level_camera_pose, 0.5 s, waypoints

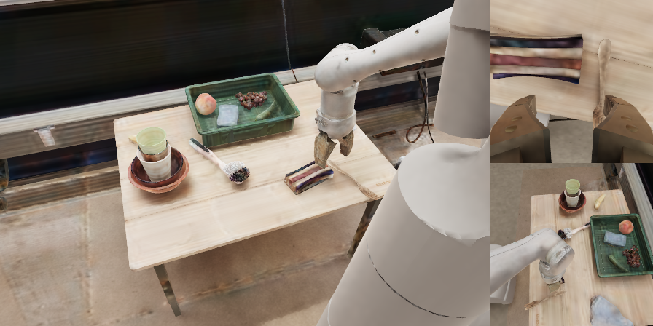R 244 667 653, 10 98 -15, 83 0 55, 102. Camera 754, 0 72 69, 100 0 0
R561667413510598485583500555102

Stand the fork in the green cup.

R576676413512598483581500558102
